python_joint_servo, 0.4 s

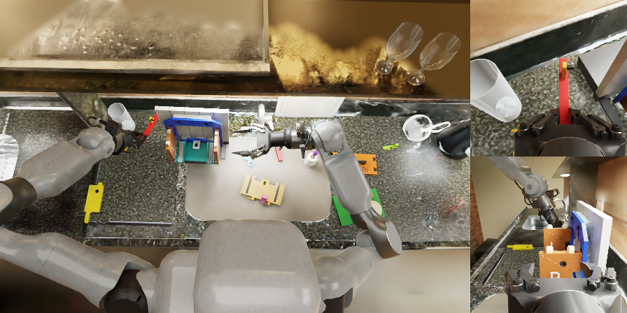R joints -33 45 5 96 37 -20 -69, 455 -12 217, 1 97 -26, 100 -1 1, 76. L joints 107 32 -44 -101 -104 19 2, 528 331 88, 49 -24 -84, -43 -91 1, 16. Camera 50 -5 1217, 33 -1 -94, 1 -100 1
right.servo_j([-0.577, 0.790, 0.085, 1.679, 0.644, -0.345, -1.206])
right.gripper.move(0.076)
left.servo_j([1.872, 0.566, -0.774, -1.764, -1.808, 0.339, 0.030])
left.gripper.move(0.016)

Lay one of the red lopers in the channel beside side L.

left.servo_j([1.614, 0.460, -0.557, -2.097, -2.064, 0.210, -0.362])
left.gripper.move(0.000)
